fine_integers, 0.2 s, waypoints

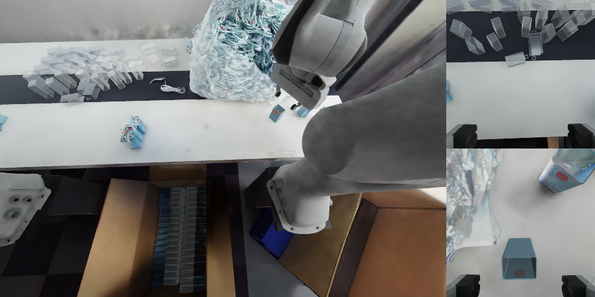R 303 -478 110, -9 14 -99, -83 -56 0, 69. L 327 467 326, 0 -1 -100, -2 -100 1, 78. Camera -76 -224 523, 41 -1 -91, -4 -100 0
30272,-47840,11044,-26993,14292,2291,6866,32723,46713,32556,31335,-389,6,7800

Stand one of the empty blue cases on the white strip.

30206,-47575,9875,-27003,14281,2275,7215,32722,46713,32555,31335,-389,6,7800
